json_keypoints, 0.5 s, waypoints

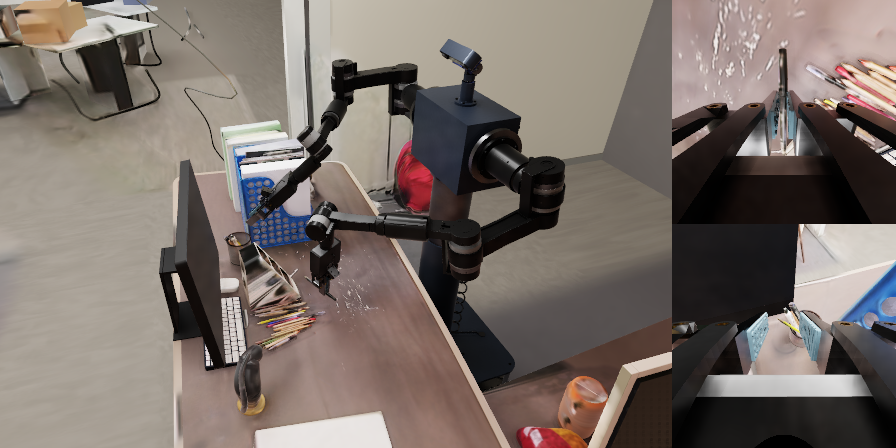R 659 -168 224, 66 -26 -70, -38 -92 -1, 36. L 492 87 69, -2 -18 -98, 88 46 -11, 8. Camera 868 1242 1154, -28 -78 -56, -94 34 0
{"right": {"points": [579.7, -136.3, 308.7, 669.8, -141.6, 224.7, 648.4, -193.7, 223.9]}, "left": {"points": [495.1, 109.2, 187.1, 504.9, 93.7, 67.7, 479.8, 80.8, 70.7]}}

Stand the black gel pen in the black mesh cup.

{"right": {"points": [446.9, -82.3, 404.4, 525.1, -54.5, 313.0, 494.8, -99.1, 291.8]}, "left": {"points": [495.1, 108.9, 187.3, 502.9, 92.5, 68.1, 481.8, 81.6, 70.6]}}
